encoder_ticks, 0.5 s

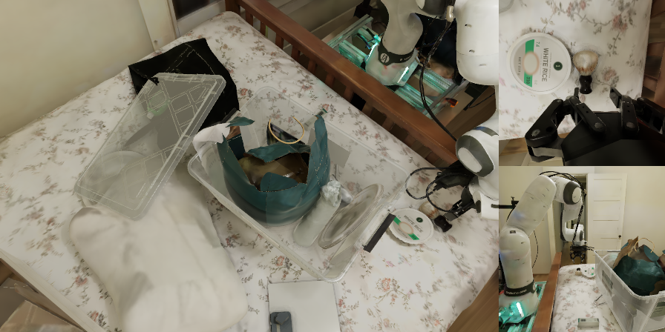R joints 26 35 32 -119 -28 147 -6, 295 500 103, -3 3 -100, -99 11 4, 60. Camera 1008 339 1123, -30 -33 -89, -74 67 0
2341,2448,2412,693,1724,3715,1982,60

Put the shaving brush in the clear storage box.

2367,2446,2387,695,1700,3704,1990,60
